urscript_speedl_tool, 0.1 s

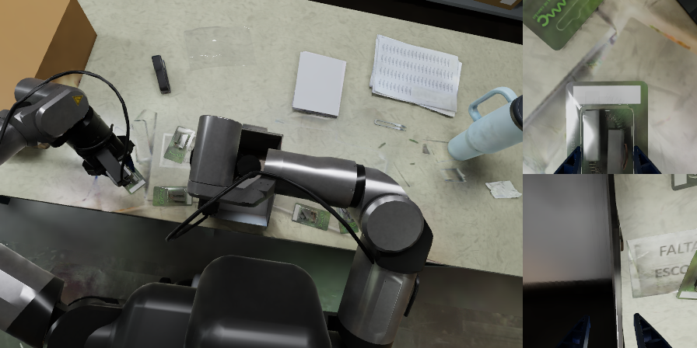R -21 711 229, 2 96 29, -99 -3 16, 30. L -276 829 224, 25 93 -27, -74 0 -68, 32. Camera 846, 10 96 27, 99 -11 0

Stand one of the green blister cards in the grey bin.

speedl(in_tool([-0.235, -0.114, -0.061, -0.73, 0.14, 0.79]), a=5) # right
rq_move(135) # right
speedl(in_tool([0.007, -0.012, 0.000, 0.01, 0.00, 0.03]), a=5) # left
rq_move(196) # left
